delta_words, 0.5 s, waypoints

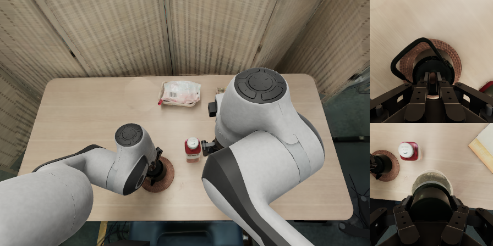R 96 569 170, 0 100 0, 99 0 10, 61. L -151 810 192, 0 100 -1, 67 0 74, 11. Camera 901, -2 91 42, 100 3 0

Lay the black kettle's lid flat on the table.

R tipaway 0 close 40 L right 14 up 69 away 35 tipaway 0 close 11
